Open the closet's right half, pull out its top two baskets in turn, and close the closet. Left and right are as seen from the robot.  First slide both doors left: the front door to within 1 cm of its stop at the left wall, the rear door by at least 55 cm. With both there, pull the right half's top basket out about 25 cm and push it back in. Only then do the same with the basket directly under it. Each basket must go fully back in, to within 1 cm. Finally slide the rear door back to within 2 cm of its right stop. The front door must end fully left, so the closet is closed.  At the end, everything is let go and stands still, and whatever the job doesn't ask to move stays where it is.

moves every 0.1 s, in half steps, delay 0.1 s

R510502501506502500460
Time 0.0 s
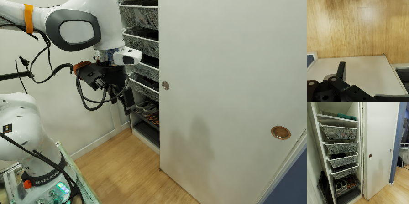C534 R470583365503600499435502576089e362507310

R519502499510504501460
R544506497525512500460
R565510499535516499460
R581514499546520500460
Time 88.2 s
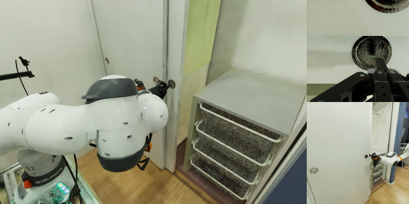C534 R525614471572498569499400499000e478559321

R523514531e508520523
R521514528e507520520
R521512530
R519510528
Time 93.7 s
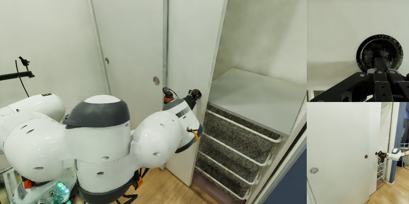C534 R565615439570502572500400502000e473562305

R601490438506506502500e504502507
R599490437506504500500
R599490439506504502500
R599490439506504502500
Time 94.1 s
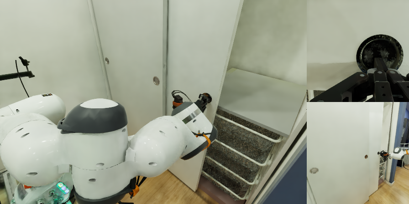C534 R574615430570501571499400502000e472563303

R596490443506504502500
R596490443506504502500
R595490445506504502500
R582490458506504502500
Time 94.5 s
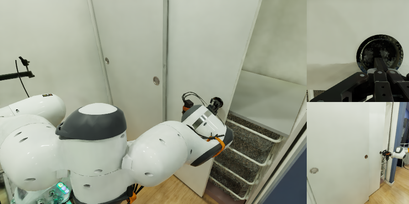C534 R586615417571501571499400503000e471565301

R582490458506502502500
R579490459506502502500e515498529
R565490474e515494531
R567490472
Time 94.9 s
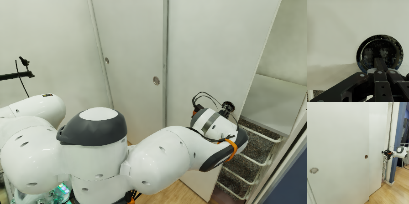C534 R596615408572500570499400501000e471567301

R570488469
R557490482
R562488477
R567488472
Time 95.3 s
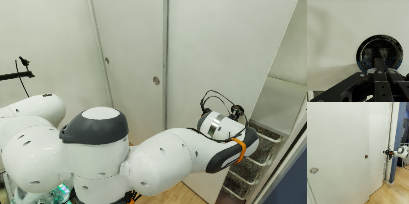C534 R602615401572500569499400501000e472567302

R571488467
R576488464
R576488462
R574488464
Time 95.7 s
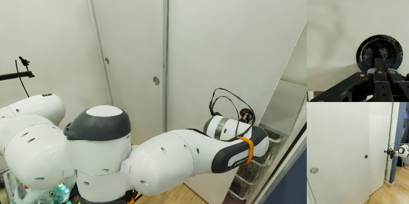C534 R610615393572499569499400500000e473567304

R570488469
R565488474
R560488479
R554488483499494502500
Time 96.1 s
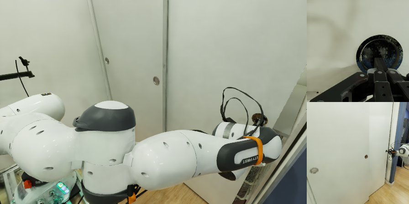C534 R619615384573499568499400499000e475567308

R551488489499494502500
R548488492499494502500
R543488495499494502500
R540488496499494502500
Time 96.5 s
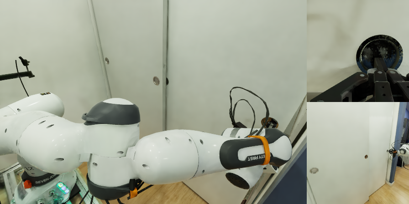C534 R627615377573499568499400499000e476568312

R537488500499494502500
R532488502499494502500
R525488509
R522488512
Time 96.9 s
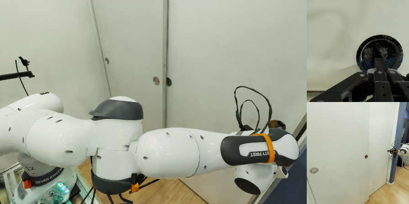C534 R631615373573500568500400501000e478570316

R519488513502494501500
R517488515502494501500
R517488515504494501500
R517490513504494501500
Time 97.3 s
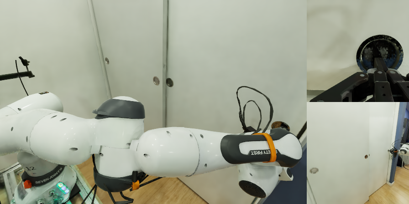C534 R633615371573500568499400501000e478571318

R514490516502494501500
R512490516
R515490514
R515490512
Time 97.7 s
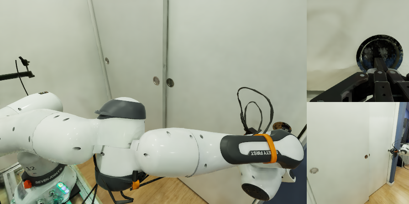C534 R633615370572500569499400501000e478572318

R515490512
R515490512
R517490513
R517490513
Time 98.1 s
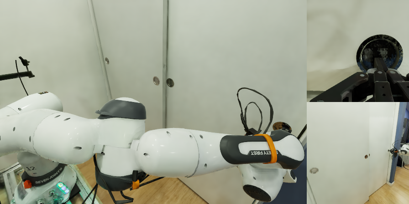C534 R633615370571499570499400501000e479572319

R517490513
R517490513
R517490513
R517490513
R517490513
R517490513
R517490513
R517490513
R517490513
R517490513
R507490504
R499490498
R475492479
R453494460
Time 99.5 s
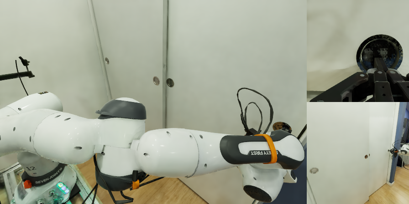C534 R633615370571499570499400500000e478572318

R447492457
R427482470
R415472494501490502500
R410468511501488502500
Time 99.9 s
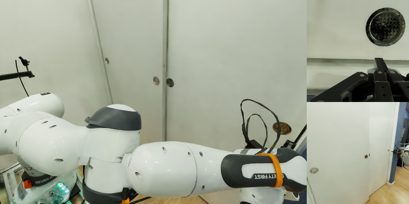C534 R628618355575500566499400500000e474570307

R410470518501488502500e454436426
R416472521501488502500e457442437
R425474526501488502500
R432478531499488502500
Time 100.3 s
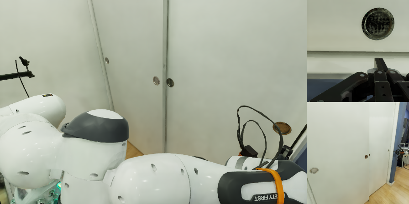C534 R620617349575499566499400499000e469566297

R440478538498488501500
R447478542498488501500
R459476545499488502500
R462476544499490502500
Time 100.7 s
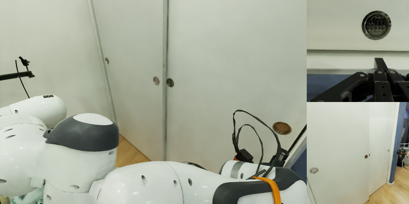C534 R616618347574500567499400500000e466564293

R462476542499490502500
R461476539500490500500
R459476537502490501500
R463476540502490501500
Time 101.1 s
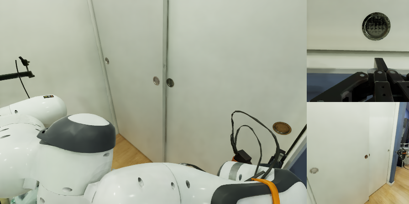C534 R614618346574500567500400501000e464563291

R468476543502490501500
R471474546502490501500
R475474549502490501500
R475472549502490501500
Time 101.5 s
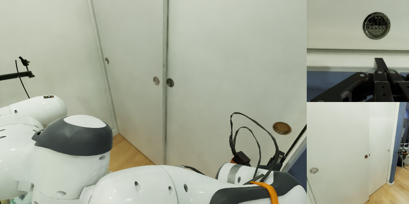C534 R613618345574500567500400501000e464562290

R475472549502490501500
R478476544500490500500
R482482530500492500500
R490492516
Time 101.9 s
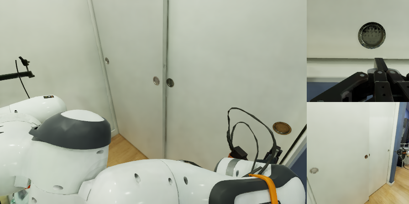C534 R611615350572500569500400500000e463560290

R495500503
R499506496
R502506494
R503504497
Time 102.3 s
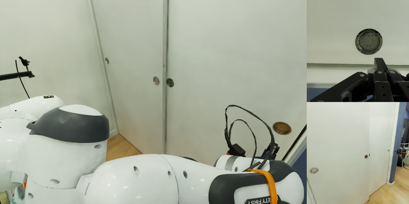C534 R609614351571500571500400501000e463558291

R504500499
R506498500
R506498500
R506498500
R506498500
R506498500
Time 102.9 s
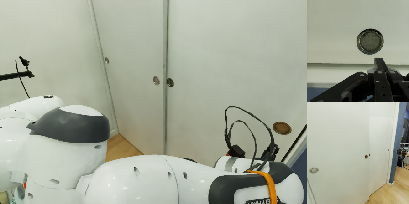C534 R609615351571500571500400500000e463558291

R506498500500502500540
R504498499500502500540
R504500501500502500540
R504500501500502500540
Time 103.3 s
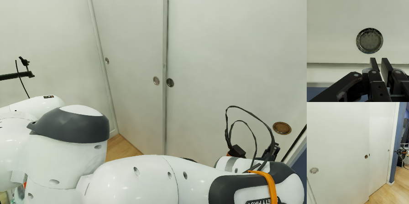C534 R610614351571500570500400500021e463558291

R504502501500502500540
R504504501500502500540
R502504499500502500540
R502504499500502500540
